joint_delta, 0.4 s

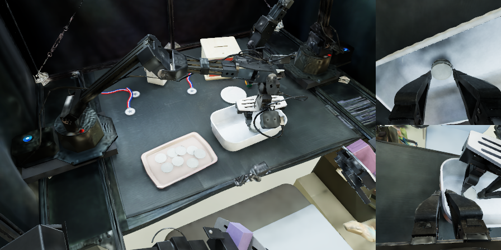R joints -10 12 46 71 65 -160, -144 -167 72, -86 8 -51, -3 98 20, 5. L joints -19 53 -43 0 79 89, -173 -82 31, 0 -2 -100, 32 95 -2, 36. Camera -635 377 680, 62 -28 -73, -41 -91 0

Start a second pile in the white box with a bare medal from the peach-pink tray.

R500500500500500500496 L500508495501505500511
